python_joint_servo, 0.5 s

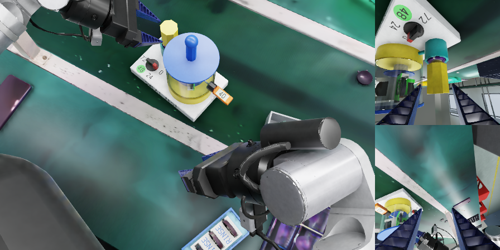R joints -65 -42 45 -107 -92 83 82, 284 24 227, -23 42 -88, -95 11 30, 55. L joints -7 44 14 -90 76 62 -41, 455 352 125, 59 -38 -71, 57 82 3, 56. Camera 188 -68 869, 21 24 -95, 75 -66 0
right.servo_j([-1.129, -0.741, 0.783, -1.870, -1.614, 1.447, 1.425])
right.gripper.move(0.055)
left.servo_j([-0.130, 0.764, 0.239, -1.571, 1.325, 1.078, -0.716])
left.gripper.move(0.056)

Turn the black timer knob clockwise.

right.gripper.move(0.056)
left.servo_j([-0.154, 0.931, 0.004, -1.724, 1.089, 1.194, -0.471])
left.gripper.move(0.037)
